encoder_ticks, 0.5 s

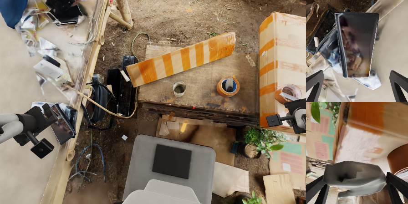R joints -50 74 -79 -95 -35 14 -47, 365 -455 196, 14 -38 -91, 94 34 0, 76. L joints -108 113 -111 -104 -40 -50 -48, 150 458 374, 9 10 -99, -75 67 0, 89. Camera 162 28 919, 23 14 -96, 19 -98 -10
1477,2895,1144,962,1647,2211,1515,76,817,3336,785,867,1589,1476,1506,89

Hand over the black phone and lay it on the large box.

1520,2857,1153,1008,1639,2221,1543,35,815,3352,694,795,1523,1572,1513,90
